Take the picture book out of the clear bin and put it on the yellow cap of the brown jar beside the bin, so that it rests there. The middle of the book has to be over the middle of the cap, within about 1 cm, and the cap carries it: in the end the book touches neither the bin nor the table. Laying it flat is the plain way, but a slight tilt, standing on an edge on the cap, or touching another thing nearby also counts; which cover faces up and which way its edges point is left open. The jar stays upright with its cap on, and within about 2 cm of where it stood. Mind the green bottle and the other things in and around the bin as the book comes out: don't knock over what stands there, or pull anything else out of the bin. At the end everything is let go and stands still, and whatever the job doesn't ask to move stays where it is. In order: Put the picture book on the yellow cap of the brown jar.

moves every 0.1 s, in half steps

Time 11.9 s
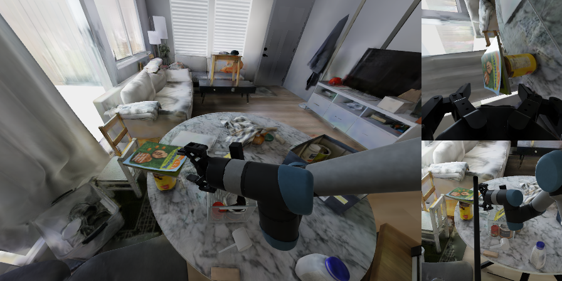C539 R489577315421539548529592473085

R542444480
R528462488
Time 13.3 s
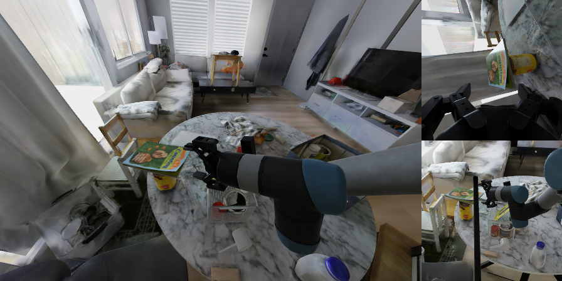C539 R493571313421539548529592473085

hold
hold
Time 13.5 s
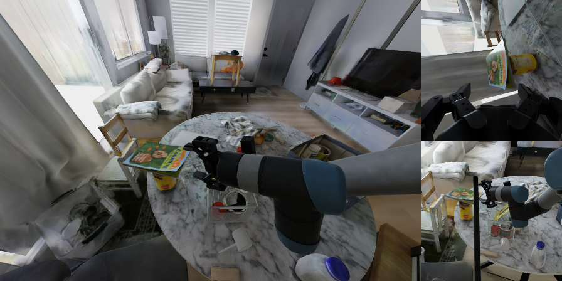C539 R493571314421539548529592473085

hold
hold
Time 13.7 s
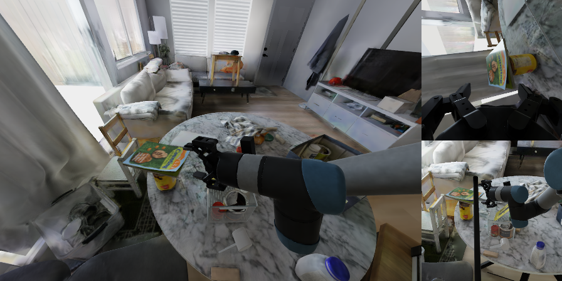C539 R493571314421539548529592473085

hold
hold
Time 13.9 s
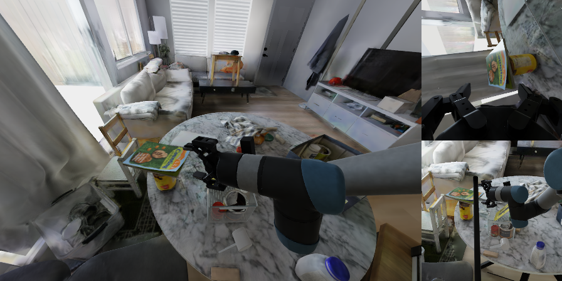C539 R493571314421539548529592473085

done
